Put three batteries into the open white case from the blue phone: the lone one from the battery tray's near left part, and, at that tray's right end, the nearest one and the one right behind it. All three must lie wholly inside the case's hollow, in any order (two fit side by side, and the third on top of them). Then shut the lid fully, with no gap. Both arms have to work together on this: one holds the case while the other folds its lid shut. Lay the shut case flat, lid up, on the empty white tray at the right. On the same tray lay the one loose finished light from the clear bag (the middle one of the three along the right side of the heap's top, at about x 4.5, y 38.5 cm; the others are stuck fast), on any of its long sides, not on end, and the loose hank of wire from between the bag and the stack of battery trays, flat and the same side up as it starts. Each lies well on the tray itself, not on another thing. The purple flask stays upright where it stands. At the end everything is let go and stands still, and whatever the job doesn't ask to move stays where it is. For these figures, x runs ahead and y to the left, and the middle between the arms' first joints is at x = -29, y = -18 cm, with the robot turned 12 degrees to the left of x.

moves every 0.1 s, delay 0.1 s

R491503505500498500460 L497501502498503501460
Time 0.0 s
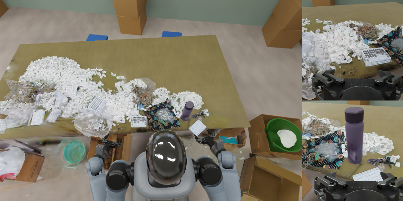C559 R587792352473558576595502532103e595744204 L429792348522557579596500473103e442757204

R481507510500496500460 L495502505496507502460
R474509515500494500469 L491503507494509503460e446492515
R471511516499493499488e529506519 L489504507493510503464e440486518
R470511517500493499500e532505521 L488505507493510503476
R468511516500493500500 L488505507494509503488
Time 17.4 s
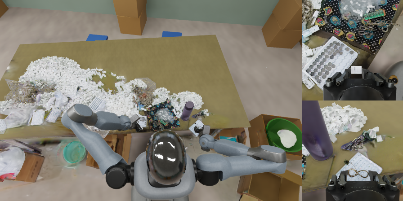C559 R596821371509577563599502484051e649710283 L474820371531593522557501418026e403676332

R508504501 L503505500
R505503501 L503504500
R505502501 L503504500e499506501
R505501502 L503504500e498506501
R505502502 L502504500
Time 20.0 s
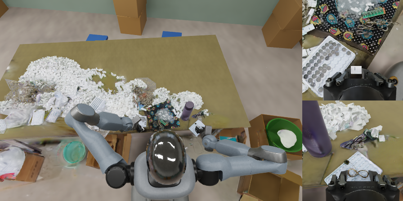C559 R598825373503576565600502493051e649709282 L476825371531593522557501418026e404680335

R499504498499496499500
R501504498 L500502500
R501504498 L500503500
R500505498 L500504500
R499505498 L500503500
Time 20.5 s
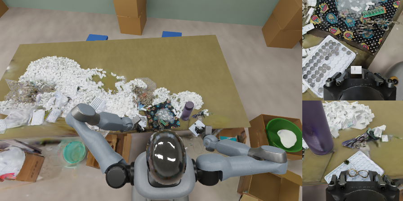C559 R598827373501577564600502497051e649709282 L476826371531593522557500418026e404681335

R500505497 L500503500
R500505497 L500503500
R499506497 L499504500
R499506497 L499504500
R500506497 L500504500
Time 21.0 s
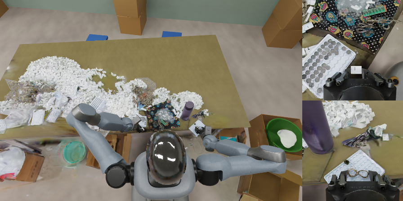C559 R598828373501576565600502497051e649710283 L476827371531592522557501418026e405682336

R500500500500500500500 L500500500
R500500500 L500500500
hold
hold
hold
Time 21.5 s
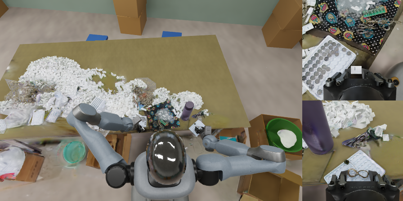C559 R598828374501576565600502497051e649710283 L477827372531592522557501418026e405682336

R500500499
R500500499500500500514 L499500499500500500514
R500500499500500500512 L499500499500500500511
R500500499500500500508 L500500500500500500507
hold
hold
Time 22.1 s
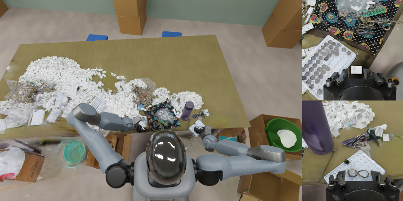C559 R598828374501576565600502497062e649710283 L477827372531592522557501418036e405681336

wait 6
R500488500 L499489499
R500477499 L498477498
R482470507501497500500 L497472504500493500500
R464470511501495500500 L496473509500485500500
R456480513501494501500 L499482510500485499500e489498490
R458490512501494502500 L500491508500488499500e493504495
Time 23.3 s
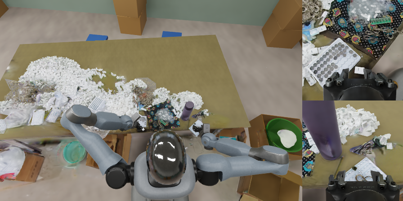C559 R590818375499576564600500501062e649708282 L475817374527593526568501427036e401676331

R462495511501494501500 L499496508499488500500
R477496508501496500500 L500498504499493500500
R476496508501497501494 L500499505500494500494
R469496509500496500494 L498500507500489501494
R460495510501494501488e492527515 L500498510500488500495
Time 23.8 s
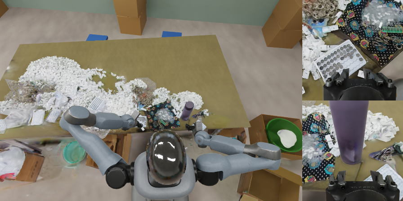C559 R575816378494576564600501509059e647716288 L473815377522593530581500441033e400677330

R475496507501496501488e495518506 L502499505500494500500
R477500503500497501488 L499499507500493500500
R469499505500496500488 L499499508500489500500
R461498507500495500488 L499498511500488500500
R477497506501497501491 L501499506500493500500
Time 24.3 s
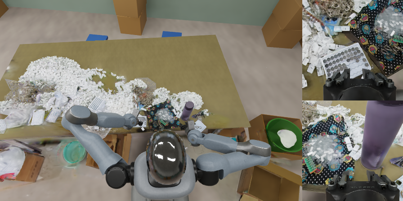C559 R559816380489576564599501516039e644726295 L472814381516593533590500457030e401679332

R477498505501497501495 L499499508500493500500e499506502
R470499505500496500500 L499500508499489500500e500507503
R460498505500494500500 L498499510500487500500
R477499504501497500500e490519507 L500499506500493500500
R477500501501497501500e490519504 L500499506500493500500
